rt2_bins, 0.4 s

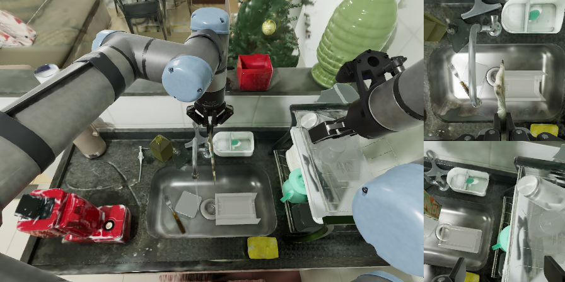R 369 -313 505, 34 -1 -94, 17 -98 7, 84. L 491 -43 375, -8 0 -100, 0 -100 0, 9. Camera 91 -33 906, 55 -2 -83, -2 -100 1

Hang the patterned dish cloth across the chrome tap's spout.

0 128 128 128 128 128 128 11 127 177 123 127 124 129 255
